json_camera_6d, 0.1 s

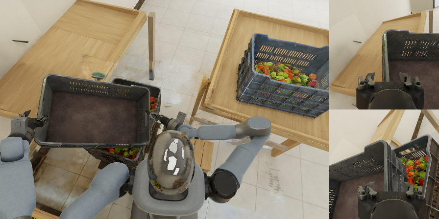R -94 16 1160, -71 -37 61, 57 21 79, 73. L -609 12 895, -27 -44 85, 92 13 36, 66. Camera 1999, 1 -50 -87
{"right": {"position": [-0.094, 0.016, 1.160], "rotation": [0.421, -0.905, -0.057, 0.570, 0.214, 0.793], "gripper": 0.073}, "left": {"position": [-0.609, 0.012, 0.895], "rotation": [0.267, -0.888, -0.374, 0.925, 0.126, 0.360], "gripper": 0.066}}

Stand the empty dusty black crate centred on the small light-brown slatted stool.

{"right": {"position": [-0.093, 0.014, 1.161], "rotation": [0.422, -0.905, -0.060, 0.571, 0.214, 0.792], "gripper": 0.072}, "left": {"position": [-0.610, 0.013, 0.895], "rotation": [0.267, -0.888, -0.374, 0.925, 0.126, 0.360], "gripper": 0.067}}
